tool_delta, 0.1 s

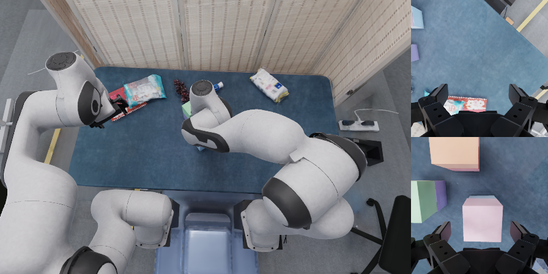R -8 946 408, 0 100 0, 59 0 -81, 85. L -339 758 359, 0 100 1, -81 0 -59, 85. Camera 1123, 0 93 36, 100 0 0

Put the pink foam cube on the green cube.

R494502503500500500501 L500500500
